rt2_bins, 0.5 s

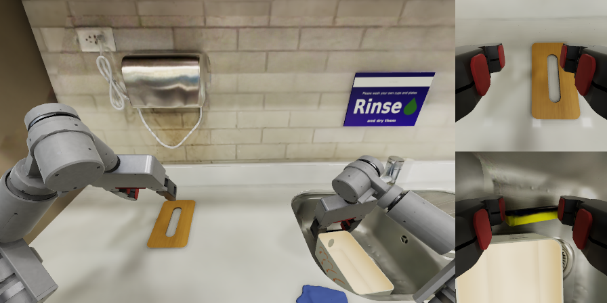R 756 -422 -122, 40 -16 -90, 8 -98 20, 106. L 710 239 112, 64 -1 -77, -6 -100 -4, 106. Base. Camera 124 -1 556, 90 -1 -44, -2 -100 -1

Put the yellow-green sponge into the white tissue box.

0 129 111 128 128 130 125 0 128 128 128 128 128 128 0 128 128 128
